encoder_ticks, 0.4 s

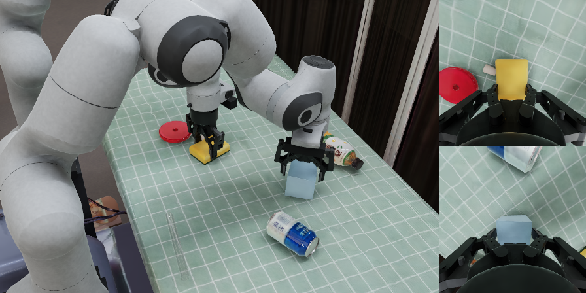R joints 7 34 8 -111 -8 144 101, 598 -84 49, 0 0 -100, -82 58 0, 83. L joints 10 18 -20 -149 25 165 -100, 411 134 22, 0 0 -100, 36 -93 1, 55. Camera 77 -880 901, 27 73 -63, 94 -35 0
2131,2434,2144,784,1956,3690,3199,83,2160,2253,1815,351,2328,3927,913,55

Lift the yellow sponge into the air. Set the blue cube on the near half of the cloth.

2132,2435,2143,788,1956,3690,3199,42,2168,2240,1802,349,2307,3913,930,40
